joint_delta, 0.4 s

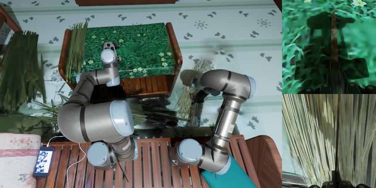R joints -113 -154 -89 -56 109 -7, 471 -486 -268, -28 48 -83, -41 -84 -34, 2. L joints -82 -95 -119 -21 90 -1, 609 186 207, 57 7 -82, 14 -99 1, 18. Camera -110 14 1075, 46 -1 -89, -4 -100 -1

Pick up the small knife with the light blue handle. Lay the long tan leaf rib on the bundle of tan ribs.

R500493505502500500498 L500496499504500500483
